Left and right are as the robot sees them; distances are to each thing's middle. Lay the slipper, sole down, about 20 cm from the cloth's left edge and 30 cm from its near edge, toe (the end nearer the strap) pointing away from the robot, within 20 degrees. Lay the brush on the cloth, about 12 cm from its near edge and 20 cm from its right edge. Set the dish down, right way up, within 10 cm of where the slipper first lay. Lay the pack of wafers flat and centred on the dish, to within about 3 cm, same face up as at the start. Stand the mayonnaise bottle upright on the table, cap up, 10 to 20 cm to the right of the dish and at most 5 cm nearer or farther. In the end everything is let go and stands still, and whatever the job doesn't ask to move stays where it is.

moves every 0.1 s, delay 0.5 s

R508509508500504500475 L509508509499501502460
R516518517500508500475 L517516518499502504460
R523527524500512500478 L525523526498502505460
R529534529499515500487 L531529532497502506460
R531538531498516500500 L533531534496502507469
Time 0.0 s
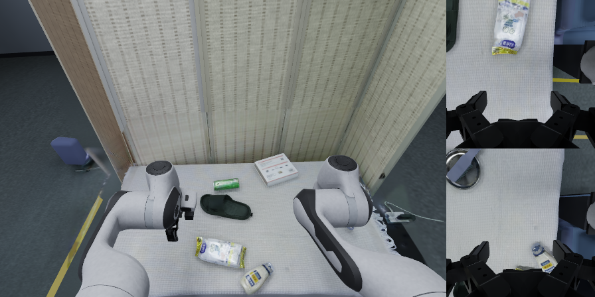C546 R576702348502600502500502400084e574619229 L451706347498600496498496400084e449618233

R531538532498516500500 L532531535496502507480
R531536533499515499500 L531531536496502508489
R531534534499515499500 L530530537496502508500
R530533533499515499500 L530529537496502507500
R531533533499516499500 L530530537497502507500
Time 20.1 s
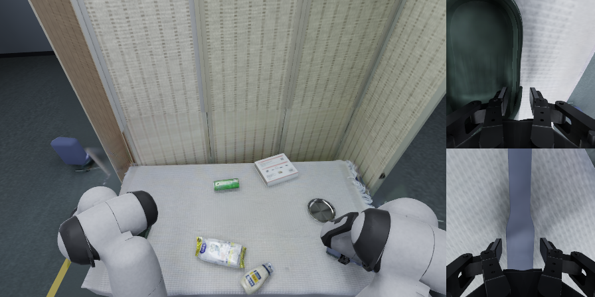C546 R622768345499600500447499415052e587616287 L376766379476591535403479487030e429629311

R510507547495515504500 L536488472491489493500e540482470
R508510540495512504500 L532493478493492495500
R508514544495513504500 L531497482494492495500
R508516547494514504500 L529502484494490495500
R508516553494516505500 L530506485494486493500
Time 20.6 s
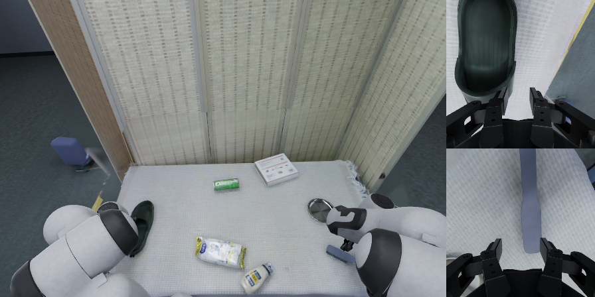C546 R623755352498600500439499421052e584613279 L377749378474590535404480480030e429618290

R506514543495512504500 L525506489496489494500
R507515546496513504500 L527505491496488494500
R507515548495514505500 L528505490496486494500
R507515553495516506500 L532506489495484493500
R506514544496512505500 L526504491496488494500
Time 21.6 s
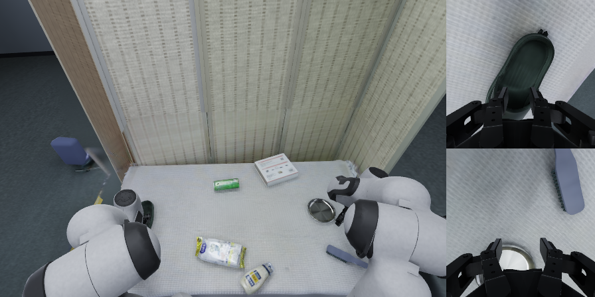C546 R629757380490599496418489444052e589622301 L396749370479597514411487457030e441614283

R503515536496510504500 L521503494498491495500
R502514534497510504500 L519503495498491495500
R502513531497508504500 L518503495498492495500
R501513527498507504500 L516502496498493496500
R500512523498506504500 L514502497498494496500
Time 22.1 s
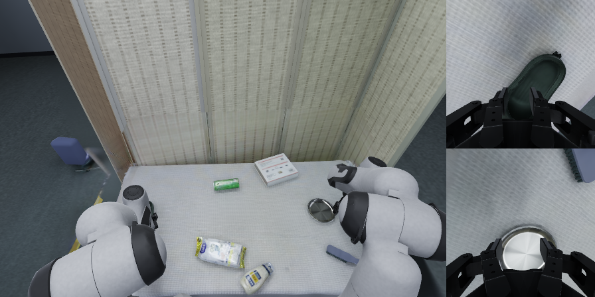C546 R631758392486599495411485456052e592628310 L404751368482598506417488446030e443614283

R500512521498506504500 L513501498499495497500
R500512519498506504500 L512501499499495497500
R500511519498505503500 L512501499499495497500
R500511518498505503500 L512502499499495496500
R500511515498504503500 L511501499499497497500
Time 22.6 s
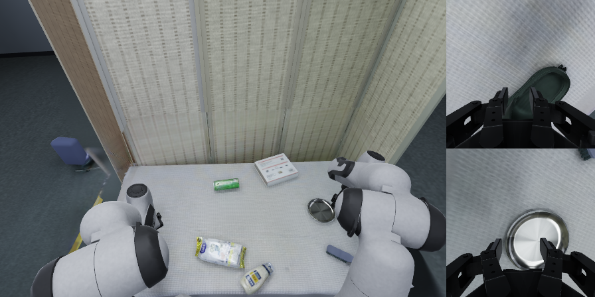C546 R632759401484598495408483464052e593633316 L408752366485599502421489439030e444613283

R499511512498503503500 L509501500500498497500
R499511510499503503500 L508501500500498497500
R498510508499502503500 L507501500500498497500
R498510507499502503500 L507501500
R498509507499502503500 L507500500
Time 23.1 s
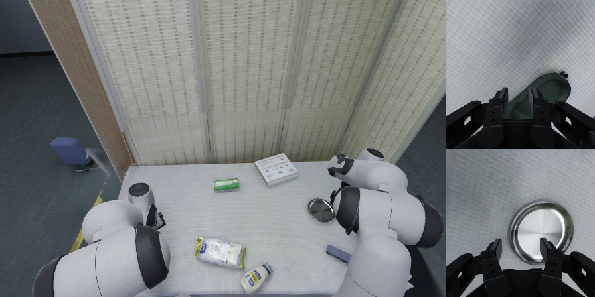C546 R633760404483598494407482468052e594635319 L410752366486599500424489436030e445613283

R499509507499502503500 L505500501
R500507505 L502500500
R500504503
L497500499
R500498500 L497500499
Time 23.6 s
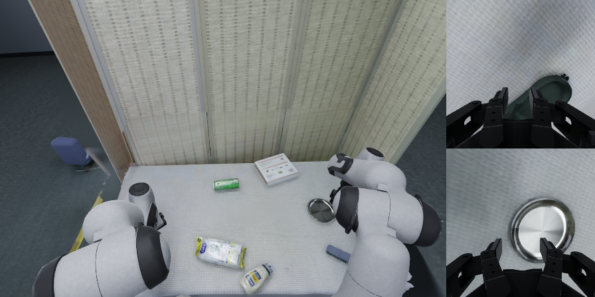C546 R633761405482598494407481469052e594637320 L412752366487599500425490435030e445613283

R499497499
R499497499
R499498498
R499498498
R499498498
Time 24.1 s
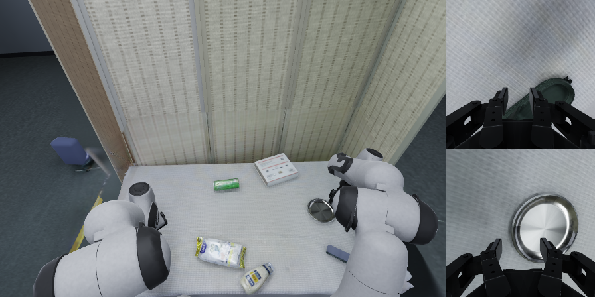C546 R633763407479598493407478470052e596639322 L412752366489599500425491435030e445613283

R499498498
R499498498
R499498498
R499508498500500499476
R500516497500500499476
R500520497500500499479
R501524499500500499488
R503526501
R504525503
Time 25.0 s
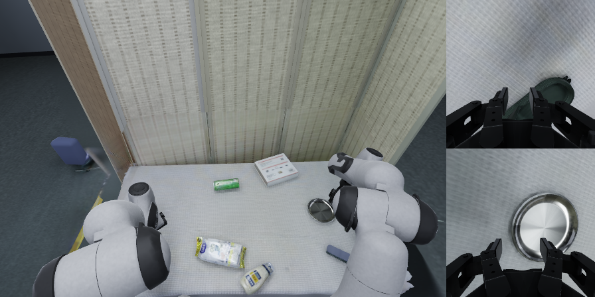C546 R633763407479598493407478470044e596640322 L412752366489599500425491435030e445613283

R504524504
R505521505503500498500
R505519505503499498500
R505518505503499499500
R505518505503499499500
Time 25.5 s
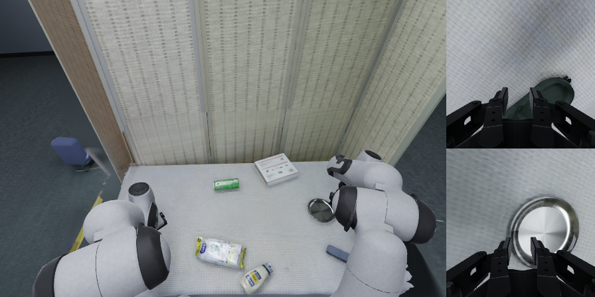C546 R632768405479597491407477471028e596641323 L412752366489599500425491435030e445613283

R505516505503499499500
R505513505503498498500
R505511506503498498500
R505510506503498498500
R505509505502498498500
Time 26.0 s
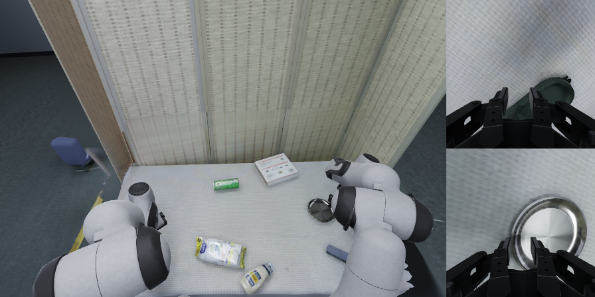C546 R632772405478597492407477472028e597642324 L412752366489599500425491435030e445613283

R505509505502498498500
R504509504502498499500
R503507503
R501504503
R501500502
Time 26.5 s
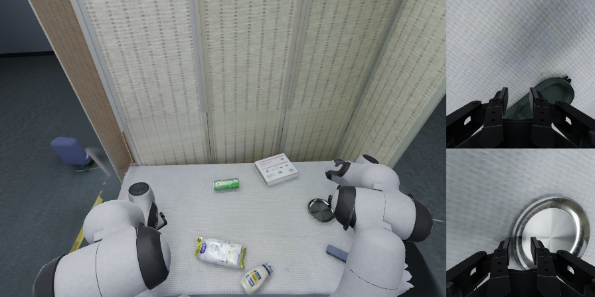C546 R632773405479597492407477472028e597643325 L412752366489599500425491435030e445613283

R500498502
R500497502
R500498501
hold
hold
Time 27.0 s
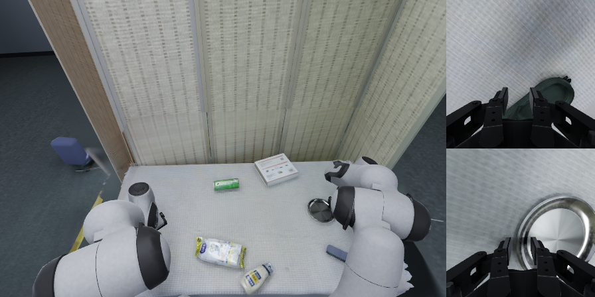C546 R633776406480598494407479470028e597644326 L412752366489599500425491435030e445613283

hold
hold
hold
hold
R499500499499500500472
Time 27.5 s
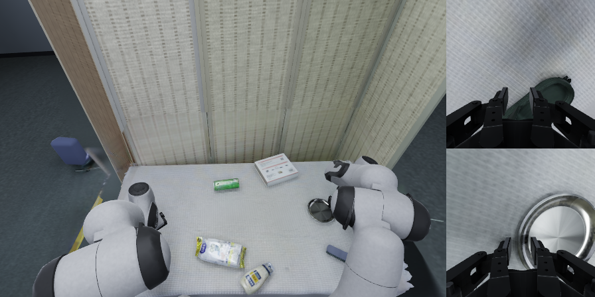C546 R633775406480598494407479470028e597645326 L412752366489599500425491435030e445613283

R499500499499500500472
R499500499499500500476
R499500499499500500484
R500500499500500500491
R500500499500500500491
R500500499500500500491
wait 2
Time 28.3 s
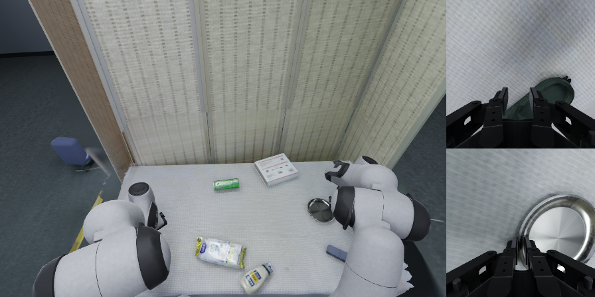C546 R633775406480598494407479470009e598645326 L412752366489599500425491435030e445613283

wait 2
R500490499497500507491
R500481499495500514491
R502472501494500520491
R506469505495500522492
R508469507495500523493
R507472509494500523494
R505473510494499523495
R504474511494499524500
R504484512496499517500
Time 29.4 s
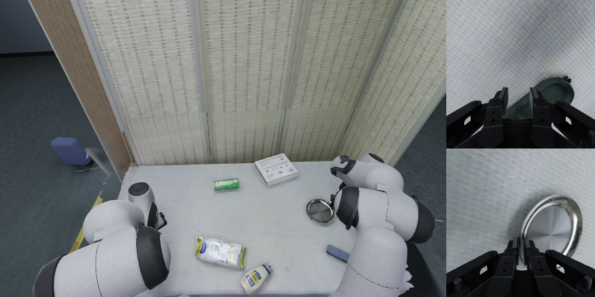C546 R632766404462592487413460473006e603647325 L412752366489599500425491435030e445613283

R505494511498500510496
R503501510500500504496
R500502508
R498500507
R499498505
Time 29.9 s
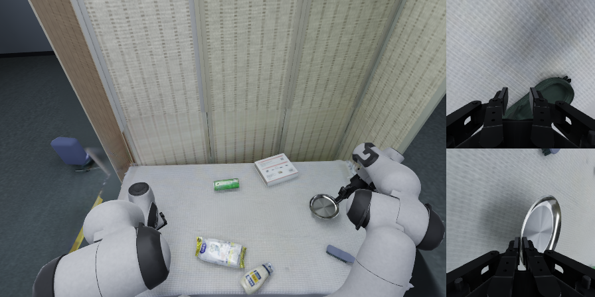C546 R633755404439577480427436477005e611654326 L412752366489599500425491435030e445613283

R501498504
R501499502
hold
hold
hold
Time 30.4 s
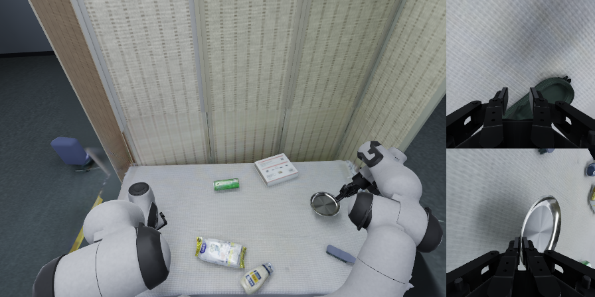C546 R633756406437575480428434476005e614659327 L412752366489599500425491435030e445613283

hold
hold
hold
hold
R485500501499499500496
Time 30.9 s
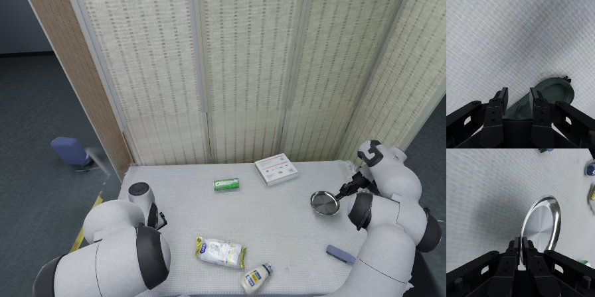C546 R633756406437575480429434476005e614660327 L412752366489599500425491435030e445613283

R470500502499497500496
R456500502499495500496
R458500500499496499496
R454499499500496499496
R455498498501496498496
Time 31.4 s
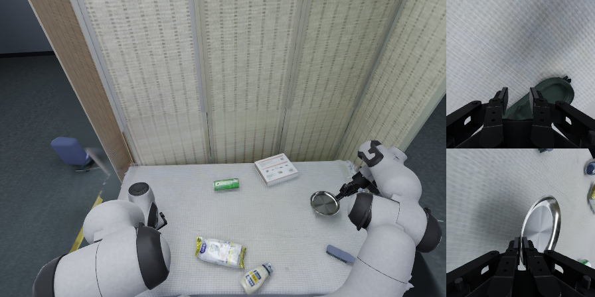C546 R633756406437575480429434477005e614660328 L412752366489599500425491435030e445613283

R452498497502496498496
R461498496502497497496
R459498495501497497496
R457498495501497497496
R453499496502497497496
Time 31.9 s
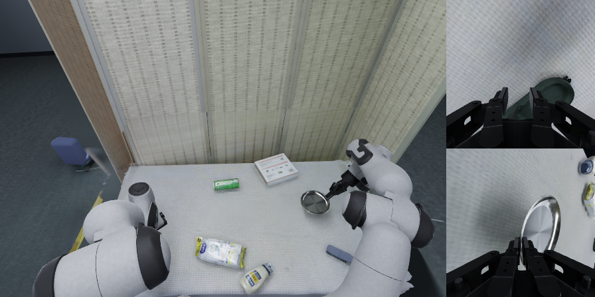C546 R619756409436573475432432474005e609658329 L412752366489599500425491435030e445613283

R461499496502497497496
R459500495502497497496
R458499495502497498496
R454500495502497498496
R462500495502497497496
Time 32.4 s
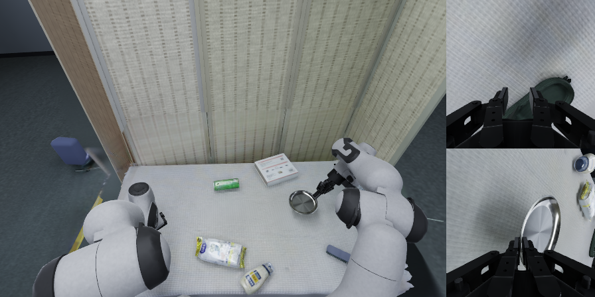C546 R604756410438573472433432471005e603654330 L412752366489599500425491435030e445613283

R460500495502497497496
R458500496502496497496
R454500496502496497496
R462500496502497497496
R461500496502497497496
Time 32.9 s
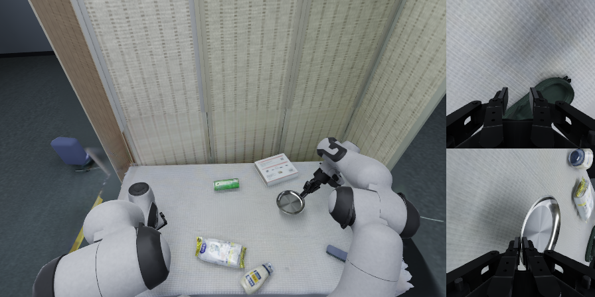C546 R588756411439573469435431467005e597652331 L412752366489599500425491435030e445613283

R460500496502497498496
R456500497502497498496
R463500497502497498496
R461501497503497497496
R460501498503497497496
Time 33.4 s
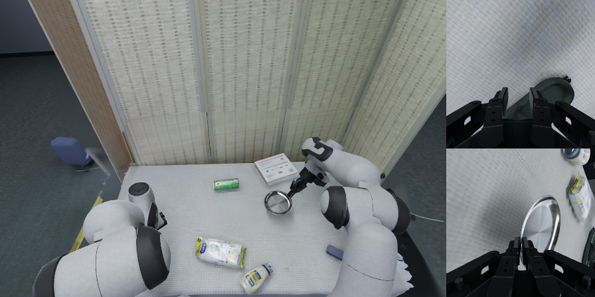C546 R571756412441573465437431464005e591650332 L412752366489599500425491435030e445613283

R456502498503496497496
R463502497502497498496
R461502498502497498496
R460503499502497498496
R456504501503496498496
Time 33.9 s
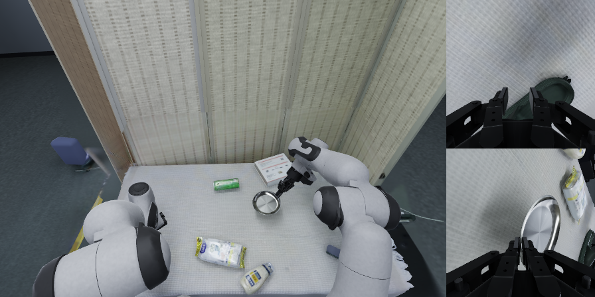C546 R558756412442573462439431461005e586650333 L412752366489599500425491435030e445613283

R463505502503497498496
R461505504503496498496
R459506506503496498496
R455507507502496499496
R462508508502497498496
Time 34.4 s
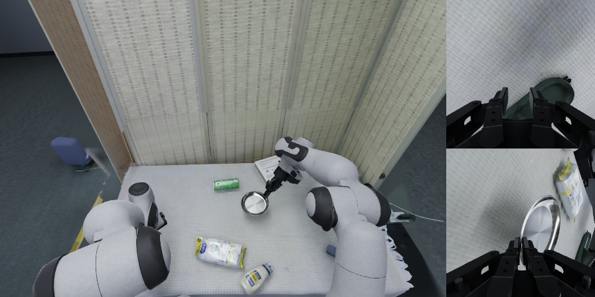C546 R542755412445572459441431458005e581650333 L412752366489599500425491435030e445613283

R461510508502496498496
R459511508503496498496
R455511509503495499496
R464510508503496498496
R469521508503497498496
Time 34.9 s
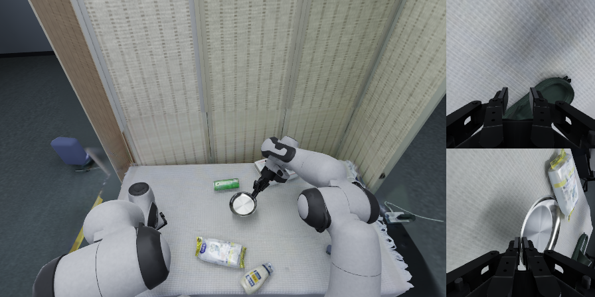C546 R525755412447573456443431455005e575652335 L412752366489599500425491435030e445613283

R476530507503497498496
R480535507503497498496
R486532507502498498496
R491530507503498498496
R495526507503498498496
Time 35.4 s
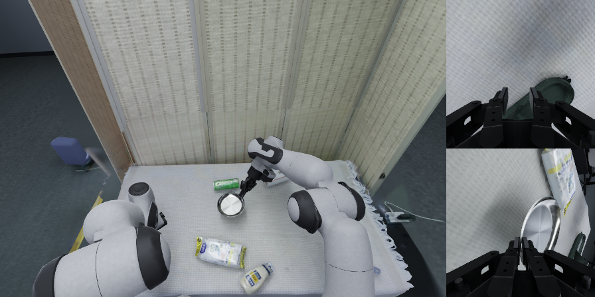C546 R512756413448572454445431453005e570657337 L412752366489599500425491435030e445613283

R498523507504499497496
R498521506504498497496
R498519505504498497496
R498518505504498497496
R499518505504498497496
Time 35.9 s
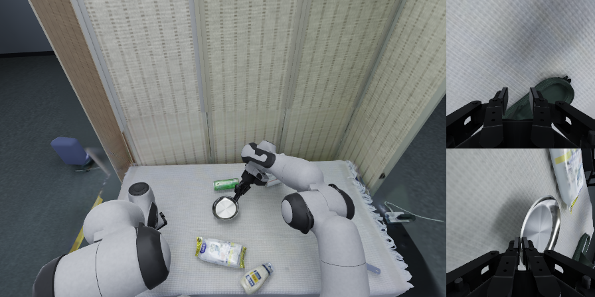C546 R507765413448571453446430453005e567663340 L412752366489599500425491435030e445613283

R499518504504497497496
R500518504504497497496
R500515504505497497496
R500512504505497497496
R500510504505497497496
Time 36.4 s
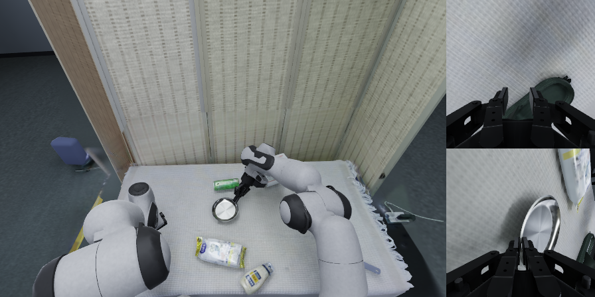C546 R507770413448571453446430454005e566667341 L412752366489599500425491435030e445613283

R500508503505497497496
R500508503505497497496
R500508503505497497496
R499507501504497498496
R500505500503497499496
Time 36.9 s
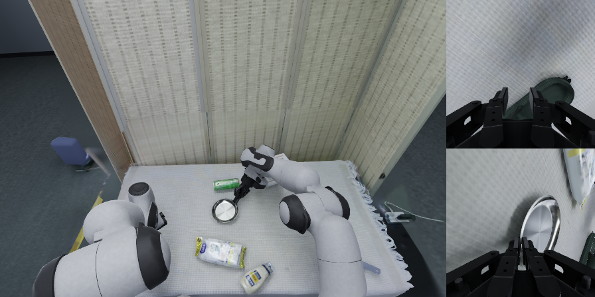C546 R507772414448571453446430454005e566669342 L412752366489599500425491435030e445613283

R501505500
R502504499
R502504499
R502504499
R503503499
